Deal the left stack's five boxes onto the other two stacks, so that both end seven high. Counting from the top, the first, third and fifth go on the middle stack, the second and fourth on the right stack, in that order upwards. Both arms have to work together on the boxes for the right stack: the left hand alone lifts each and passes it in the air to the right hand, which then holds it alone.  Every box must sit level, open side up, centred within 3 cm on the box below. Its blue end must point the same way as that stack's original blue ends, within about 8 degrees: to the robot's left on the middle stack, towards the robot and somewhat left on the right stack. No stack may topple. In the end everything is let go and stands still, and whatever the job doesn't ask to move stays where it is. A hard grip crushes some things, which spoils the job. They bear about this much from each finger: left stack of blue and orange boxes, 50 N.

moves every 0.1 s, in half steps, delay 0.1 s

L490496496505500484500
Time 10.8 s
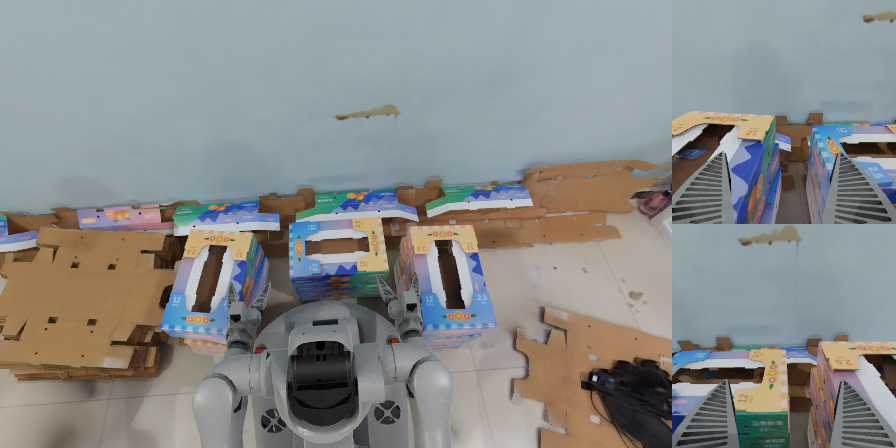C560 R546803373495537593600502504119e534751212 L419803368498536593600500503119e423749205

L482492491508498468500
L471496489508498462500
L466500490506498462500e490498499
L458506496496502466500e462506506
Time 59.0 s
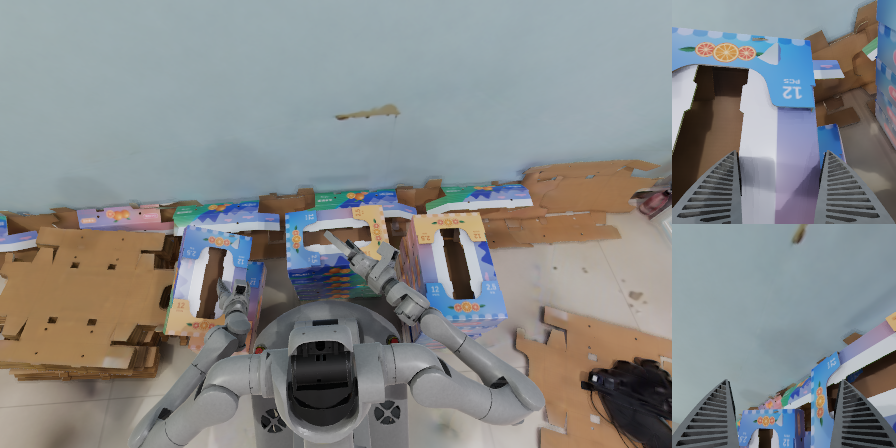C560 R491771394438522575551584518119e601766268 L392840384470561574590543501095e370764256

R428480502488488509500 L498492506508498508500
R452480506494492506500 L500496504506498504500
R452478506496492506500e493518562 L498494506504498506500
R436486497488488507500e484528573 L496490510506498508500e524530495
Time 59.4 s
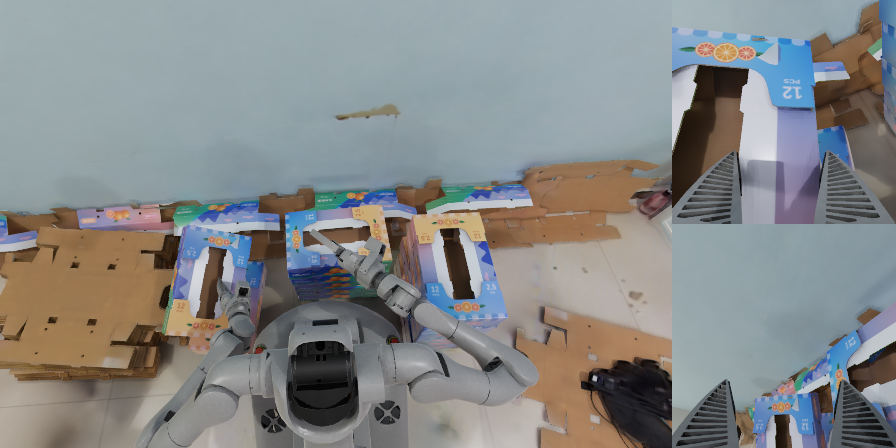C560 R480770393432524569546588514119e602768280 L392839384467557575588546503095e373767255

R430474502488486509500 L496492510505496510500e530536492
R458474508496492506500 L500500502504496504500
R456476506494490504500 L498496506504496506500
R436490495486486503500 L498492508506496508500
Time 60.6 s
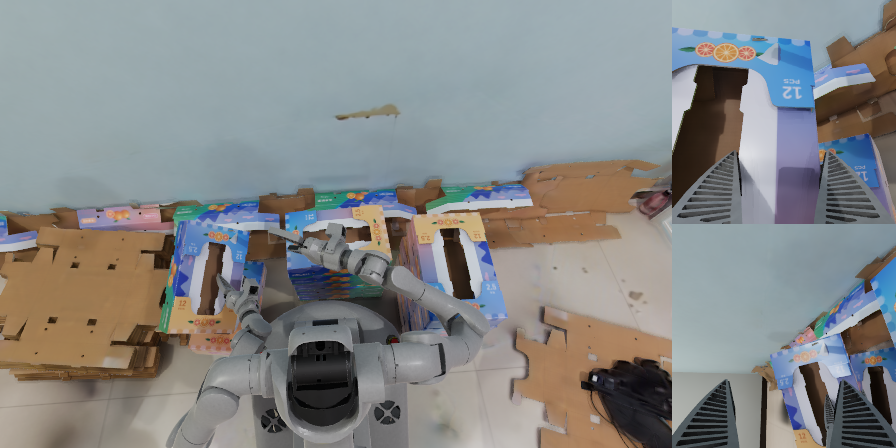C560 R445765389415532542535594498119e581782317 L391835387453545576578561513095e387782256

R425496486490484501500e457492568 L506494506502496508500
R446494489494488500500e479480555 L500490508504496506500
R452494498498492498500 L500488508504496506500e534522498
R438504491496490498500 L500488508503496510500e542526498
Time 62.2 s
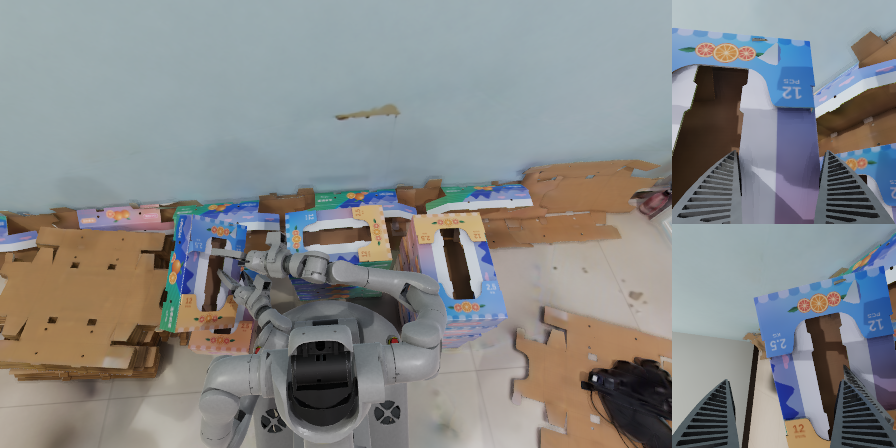C560 R401778380412537529542590511119e553781338 L392829390438530572563574524095e406793259

R441540483518498493500e458502504
R458526490514500495500
R468522494510500497500
R470524496510500497500 Le517502489
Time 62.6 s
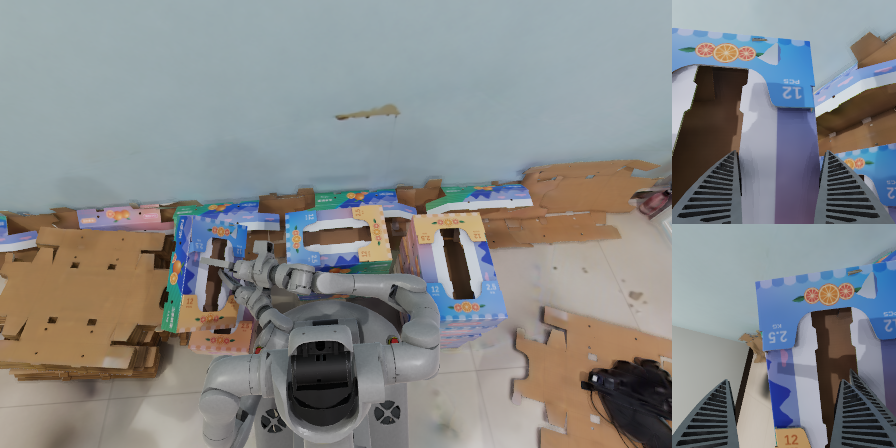C560 R392784377413537533545587521119e546782338 L393830390438530572563574524095e408794259

R470526496510500497500 Le519502487
R474520497508502496500 L502504498
R480518497506500496500
R486516497504500496500e490494507
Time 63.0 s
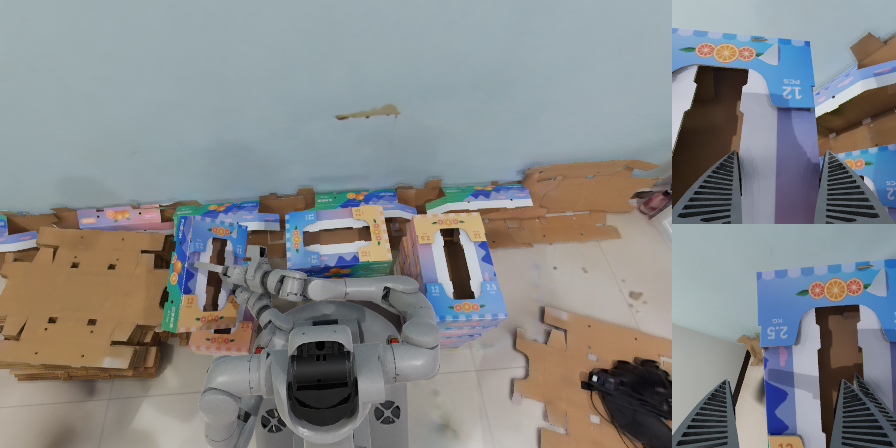C560 R387787377414537535546585525119e542782337 L393830390438530572563574524095e409794258

R488514499
R490508501504500498500
R490510499506500498500
R492512498
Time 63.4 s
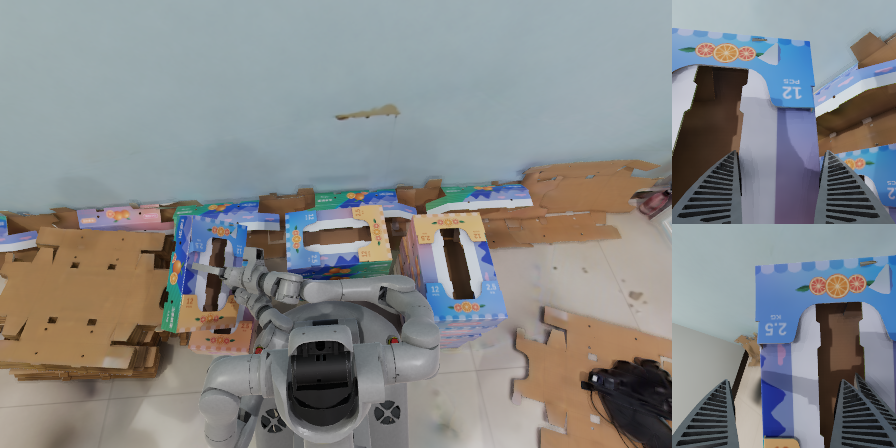C560 R385789377414537536547584527119e540782337 L392830390438530572563574524095e410794258

R492512498 Le510500493
R492512498502500498500 Le510500493
R496510498 L502504498
R498508498e502494508
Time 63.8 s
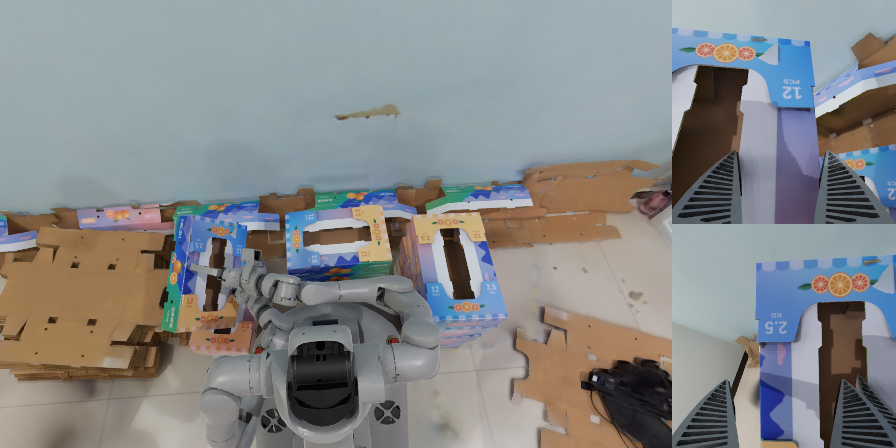C560 R383789377414536537547583528119e539782337 L392830390438530572563574524095e411794257

R500508498
R500506500
R502506500
R502506500
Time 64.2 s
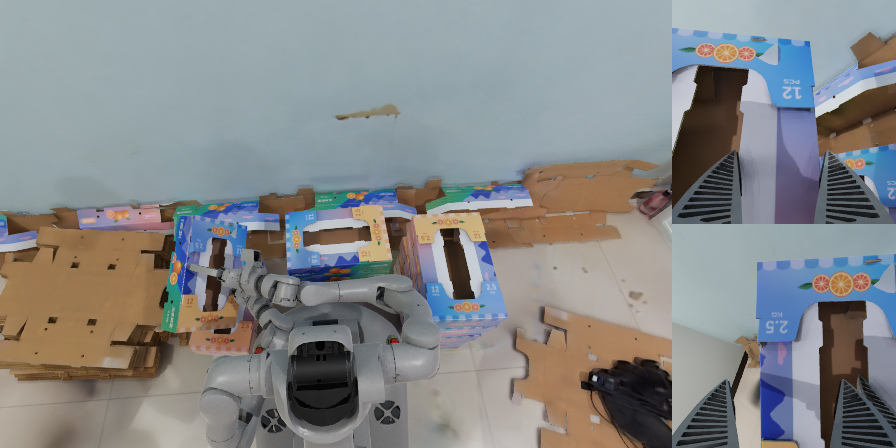C560 R383790377415536537547583528119e539782338 L392830390438530572563574524095e411794257

R500506498
R500504498
hold
hold
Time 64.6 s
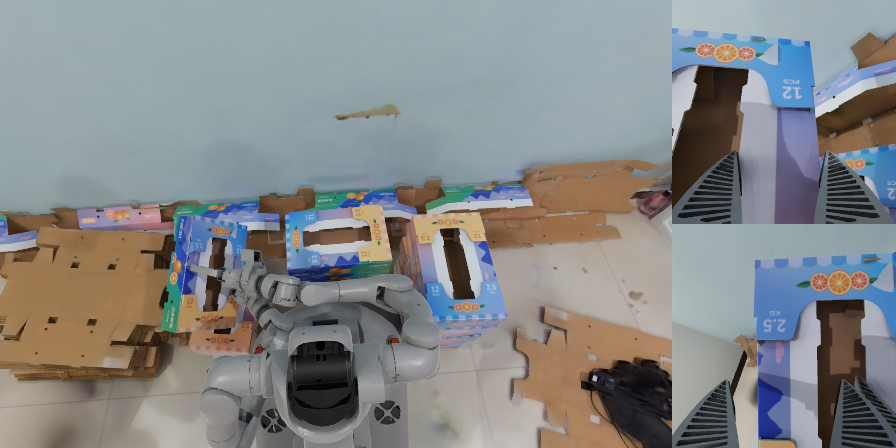C560 R383790377415536537548583529119e538781338 L393830390438530572563574524095e411794257

hold
R478510509
R461518516
R457516514
R474508505
R478506503
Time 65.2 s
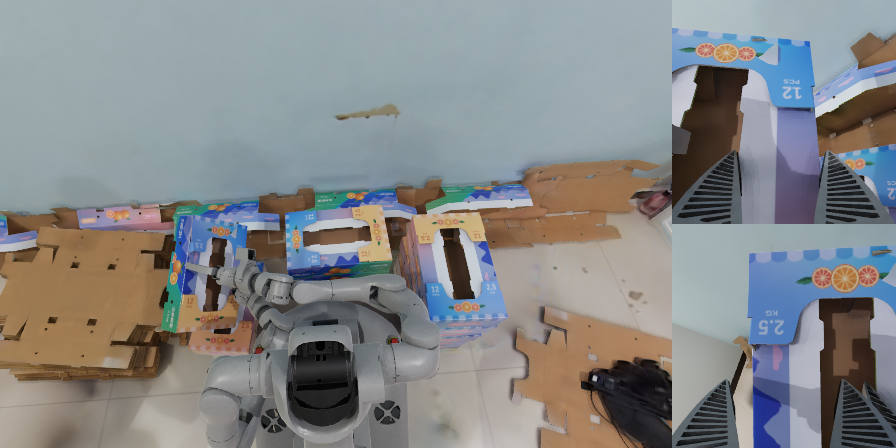C560 R377793380415536538548583528119e533781338 L393830390438530572563574524095e411794257

R478508505
R478508505
R482506503
R484506501
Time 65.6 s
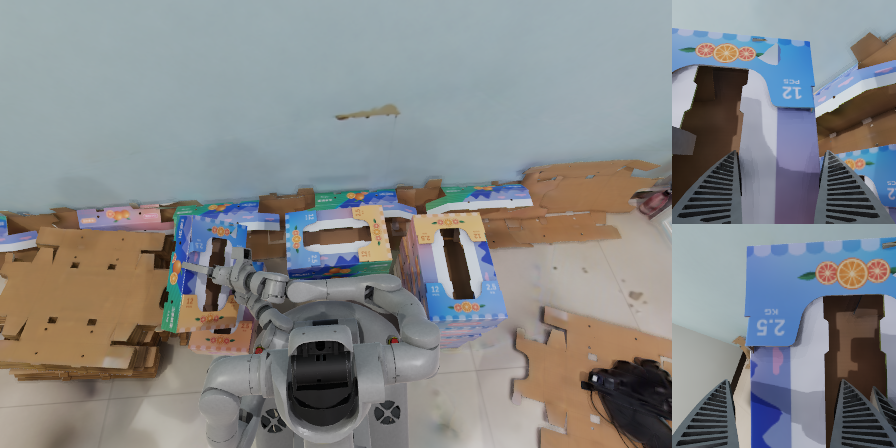C560 R373795381415536538548583528119e530780338 L393830390438530572563574524095e411794257

R490504499
R490504499
R490504501
R490504501
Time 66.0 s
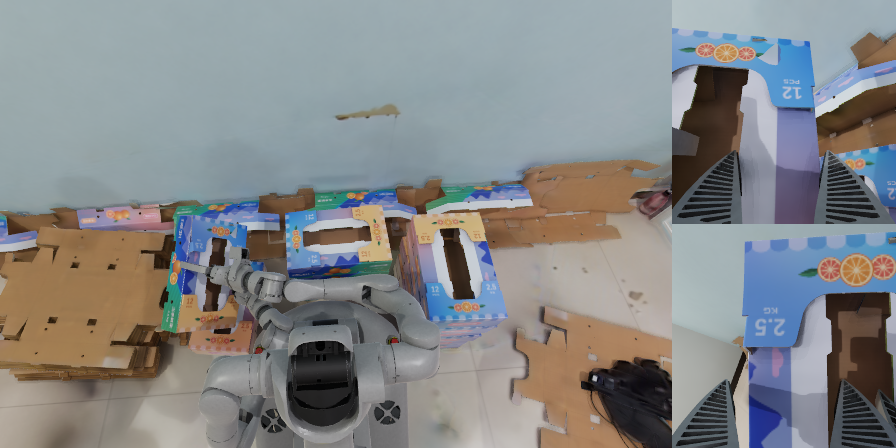C560 R371796382415536538548583528119e528780338 L393830390438530572563574524095e411794257

R490504501
R492502500
R494500498500498500494
R496500496500498500494
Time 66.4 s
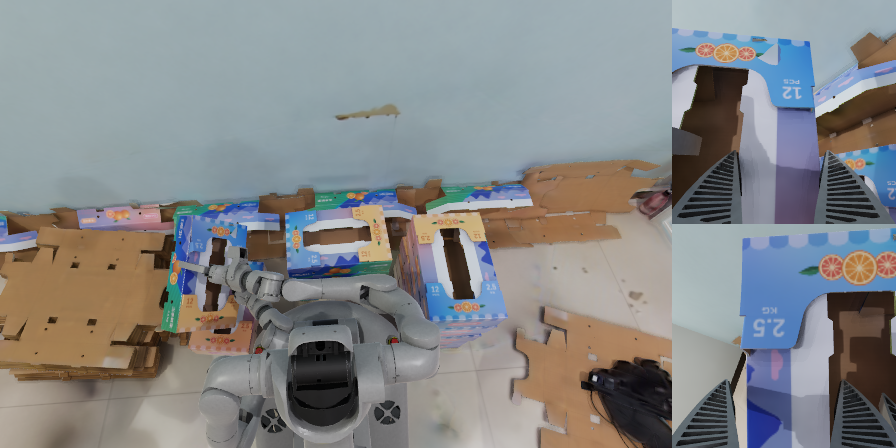C560 R370796382415536537548583528117e527780338 L393830390438530572563574524095e411794257

R498500498502498500488
R500500498502500500488
R500500500500500500488e498506492
R500500500500500500488
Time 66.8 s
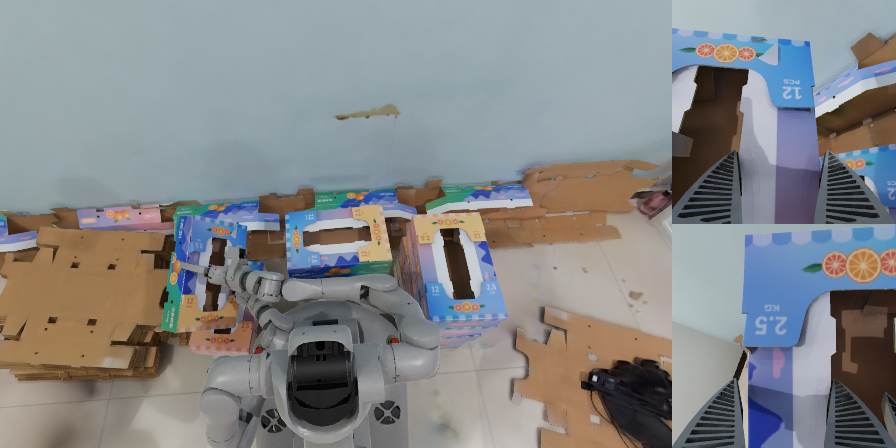C560 R370796382414536537548583529098e527780337 L393830390438530572563574524095e411794257

R500500500500500500488
R500500500500500500488
R500500500500500500494
R500500500500500500494
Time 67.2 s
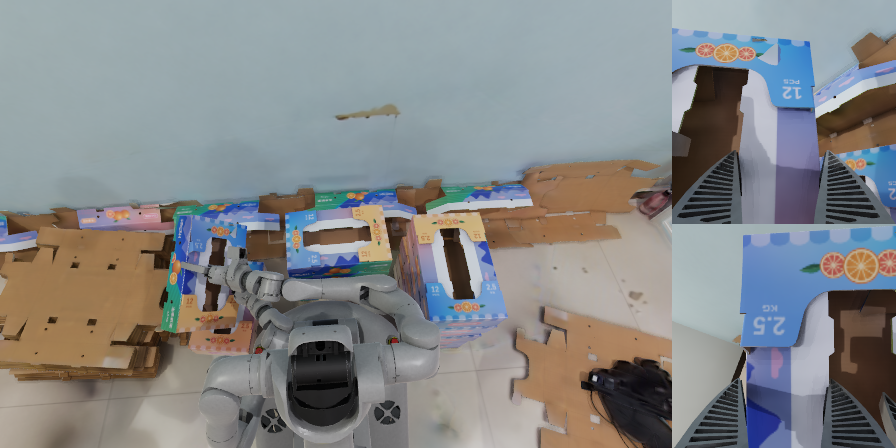C560 R370796382414536537548583529093e527780337 L392829390438530572563574524095e411794257

R500500500500500500494
R500500500500500500504
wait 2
L502500500500500500525
L502500500500500500525
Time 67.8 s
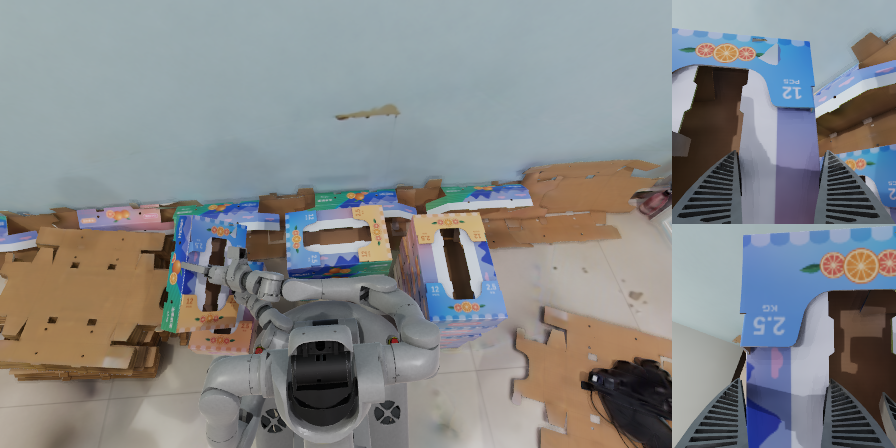C560 R370796382414536537548583529093e527780337 L392829390438530572563574524098e411794257

L500500500500500500517
hold
hold
hold
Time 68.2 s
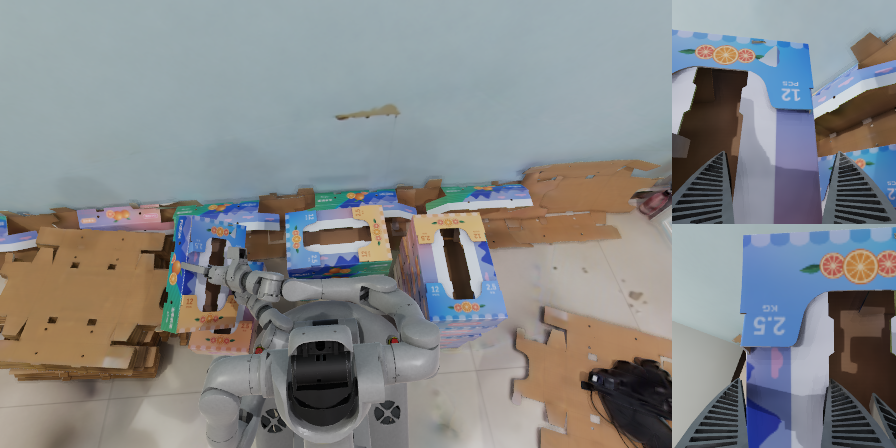C560 R370796382414536537548583529093e527780337 L393830390438530572563574524118e411794255

hold
L515496479500502498500
L532492456500502494500
L539496440501504486500
L535502434501504478500
L533510436501506476500
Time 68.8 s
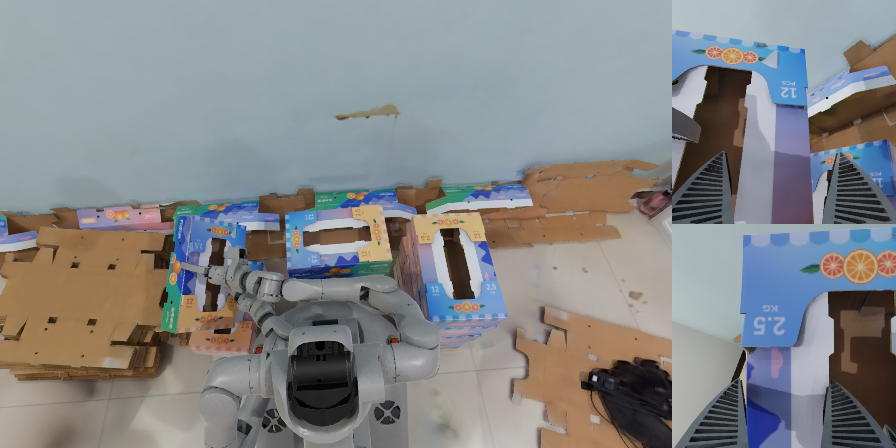C560 R370796382414536537548583529093e527780337 L399829381442534574570568523118e411789246

R493488516506498498500 L527512431503508472500
R488476531510496497500 L526512427504510468500
R489474525510494497500 L517508447501508478500
R486470535514492493500 L512504457501508482500
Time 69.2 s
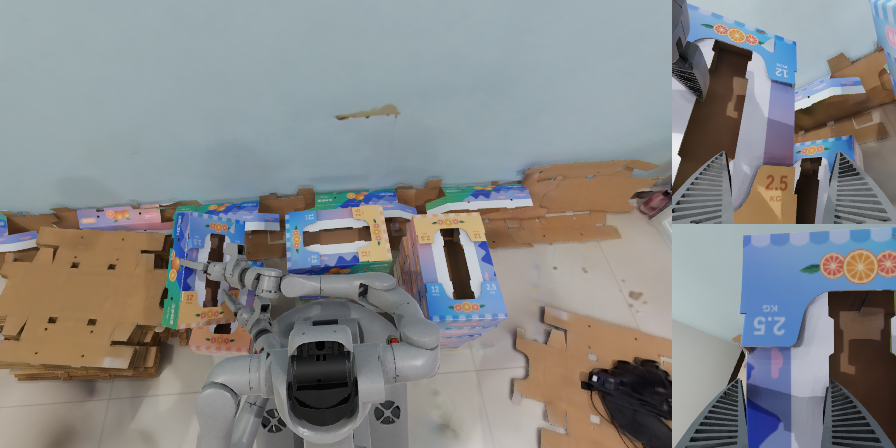C560 R369794386415536537549581534093e525777340 L404830369453542578582553521118e408778229

R483464551521488489500 L508498456505508480500
R483458555522488491500 L508496456505508482500
R489456552523486489500 L506494460503508484500
R493452554523484487500 L502490466503510484500
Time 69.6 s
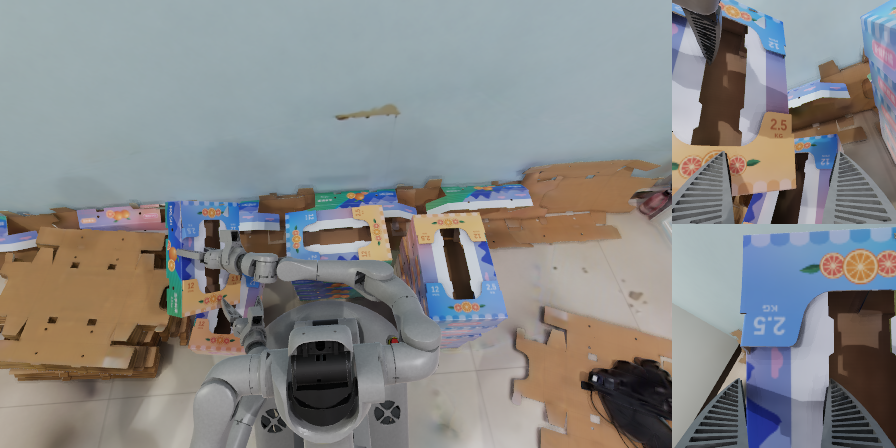C560 R366789395414537536551573546093e523769346 L404829363461544581588543519118e404766220

R495452550521488489500e484450531 L503490472503508488500
R502450544521486487500e487450529 L501494476501508490500e491446472
R508448536521484485500 L497494482501508488500
R510448537519486487500 L497494484501506490500
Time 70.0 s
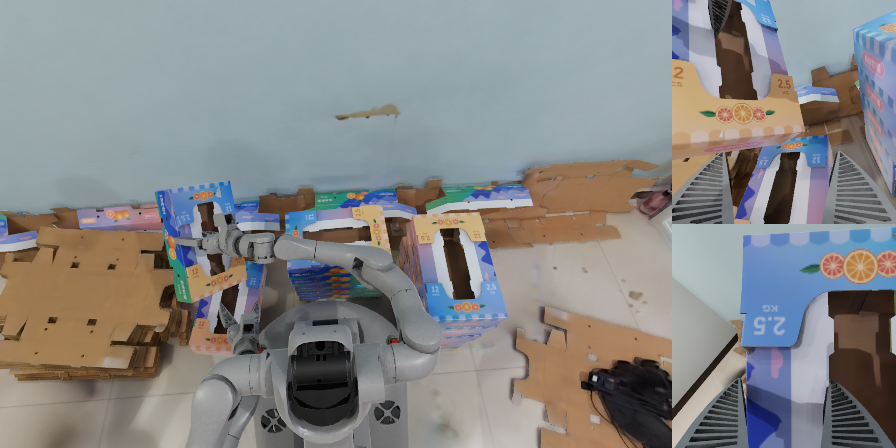C560 R367780405415541532552559562093e520757354 L403827358471545584593534514118e400754213

R516444533517486487500 L497502488499506490500
R522440533519484483500 L494506494497508490500
R522440531517486485500 L496506496496506492500
R533442528515484485500 L498512500494506492500
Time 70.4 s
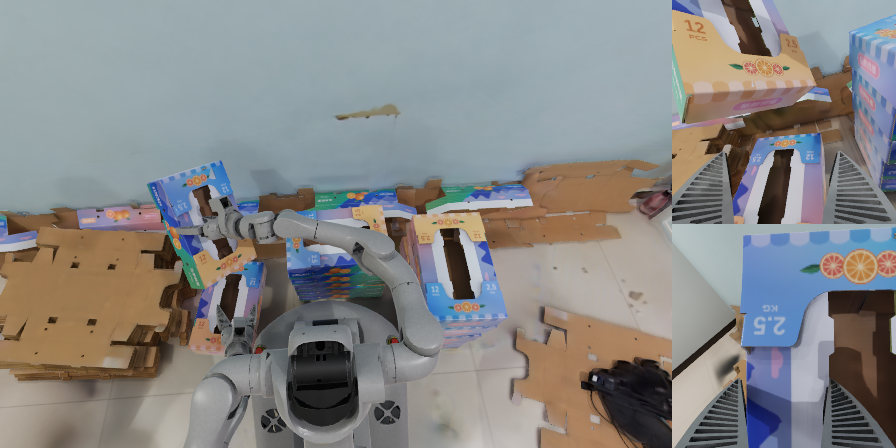C560 R370770411416546529551546573093e520744360 L402829356477549584595529509118e399747211

R541440522515482483500 L498516504493506490500
R541444526515486485500 L496516504492504492500
R545450520513484483500 L498518508492504492500
R557454517513482481500e503432510 L497522510490506492500
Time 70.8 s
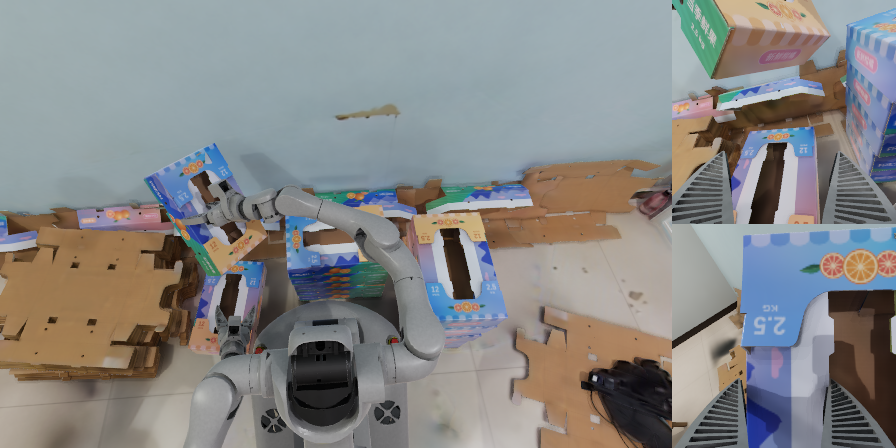C560 R377761414418553523545535582093e521731363 L401832356483554582597523505118e397747212

R555460517513486483500e504442508 L497520510492504494500
R560468509509486482500 L499520510492504494500
R568474507509482478500 L499524512490504494500
R570478512509486478500 L497526510490504494500
